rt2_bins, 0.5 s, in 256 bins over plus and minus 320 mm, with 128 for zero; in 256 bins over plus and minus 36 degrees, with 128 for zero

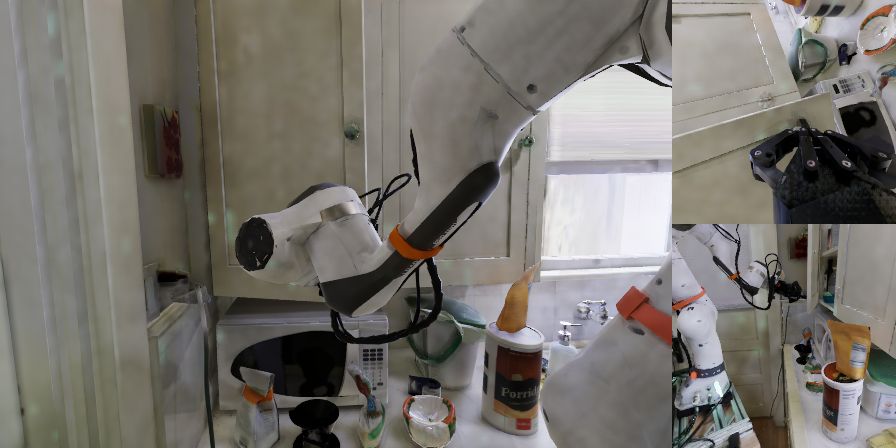R 508 31 422, 55 -77 -31, -1 37 -93, 0. Camera -80 413 598, 85 -51 -10, -52 -86 -1

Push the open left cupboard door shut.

0 151 110 128 127 129 145 254
